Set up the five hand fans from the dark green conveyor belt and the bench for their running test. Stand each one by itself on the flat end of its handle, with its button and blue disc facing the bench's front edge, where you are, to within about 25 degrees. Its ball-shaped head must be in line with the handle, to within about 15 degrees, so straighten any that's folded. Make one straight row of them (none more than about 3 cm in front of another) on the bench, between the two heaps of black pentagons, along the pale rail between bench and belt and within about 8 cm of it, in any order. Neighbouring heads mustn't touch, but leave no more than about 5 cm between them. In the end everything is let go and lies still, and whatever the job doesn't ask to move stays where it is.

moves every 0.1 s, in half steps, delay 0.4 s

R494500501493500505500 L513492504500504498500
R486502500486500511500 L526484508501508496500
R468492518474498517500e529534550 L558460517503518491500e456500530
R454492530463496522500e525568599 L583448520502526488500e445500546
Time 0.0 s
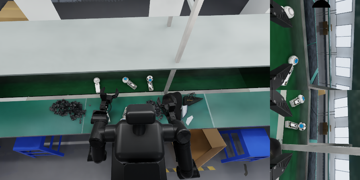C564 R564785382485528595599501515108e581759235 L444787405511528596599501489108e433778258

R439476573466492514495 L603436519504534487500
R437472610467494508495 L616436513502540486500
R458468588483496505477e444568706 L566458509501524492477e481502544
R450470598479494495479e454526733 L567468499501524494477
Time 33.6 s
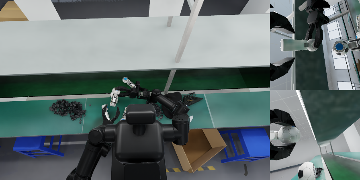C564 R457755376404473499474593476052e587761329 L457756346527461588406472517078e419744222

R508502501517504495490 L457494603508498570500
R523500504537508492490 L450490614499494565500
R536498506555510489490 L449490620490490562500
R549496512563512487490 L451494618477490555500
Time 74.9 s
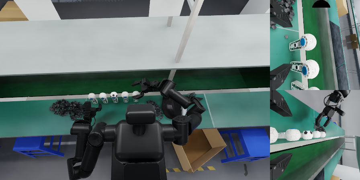C564 R487775383413549496496501600108e609748328 L405794365484563576598516507108e416756233

hold
hold
hold
hold
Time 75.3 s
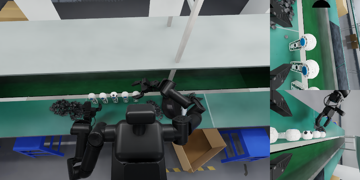C564 R487775383413549496496501600108e609748328 L405794365484563576598516507108e416756233

hold
hold
hold
hold
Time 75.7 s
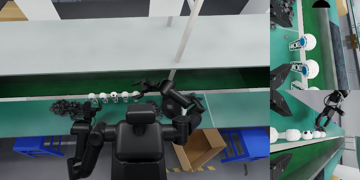C564 R487775383413549496496501600108e609748328 L405793365484563576598516507108e416756233

done
